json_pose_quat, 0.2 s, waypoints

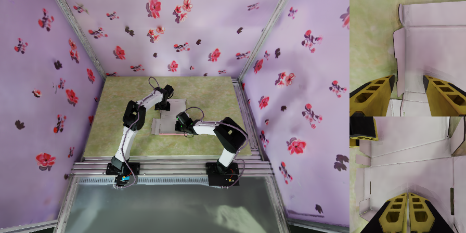R 288 -38 15, 43 35 -83, 0 -92 -39, 0. L 429 77 17, 16 6 -98, -2 -100 -7, 55. Camera -165 -5 951, 50 -1 -87, 0 -100 1
{"right": {"position": [0.288, -0.038, 0.015], "rotation": [0.194, -0.956, 0.046, -0.217], "gripper": 0.000}, "left": {"position": [0.429, 0.077, 0.017], "rotation": [0.032, -0.996, 0.013, -0.081], "gripper": 0.055}}

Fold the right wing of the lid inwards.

{"right": {"position": [0.282, -0.041, 0.007], "rotation": [0.186, -0.959, 0.043, -0.208]}, "left": {"position": [0.425, 0.085, 0.017], "rotation": [0.054, -0.995, 0.014, -0.081], "gripper": 0.056}}
